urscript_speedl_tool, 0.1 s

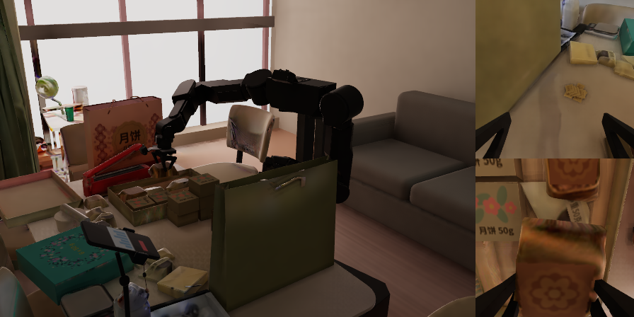R -309 718 1846, -7 100 -5, -55 0 83, 62. L 89 680 1468, -40 42 -81, -90 0 44, 99. Base. Camera 848, 0 34 94, 100 0 0

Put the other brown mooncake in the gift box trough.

speedl(in_tool([-0.089, 0.061, 0.120, 0.00, 0.04, -0.05]), a=5) # right
rq_move(114) # right
speedl(in_tool([0.000, 0.000, 0.000, 0.00, 0.00, 0.00]), a=5) # left
rq_move(2) # left
set_base([0.000, 0.000, -0.01])
